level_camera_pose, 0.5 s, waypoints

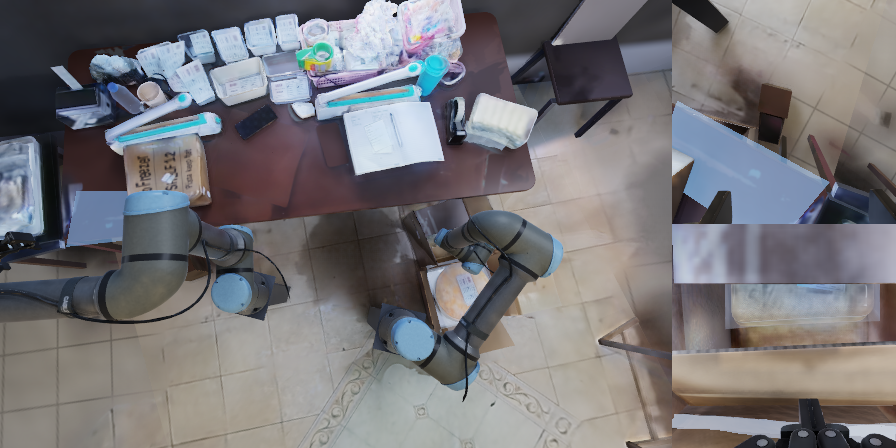R 619 1637 219, -2 100 6, 95 0 31, 0. L -848 920 93, 0 100 0, -81 0 -59, 87. Camera 1258, 0 98 20, 100 0 0
R655909305498600506595500531000 L288730273500600500419500441087

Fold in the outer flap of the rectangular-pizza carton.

R654916308498600506595500531000 L288730273501600500420500441088
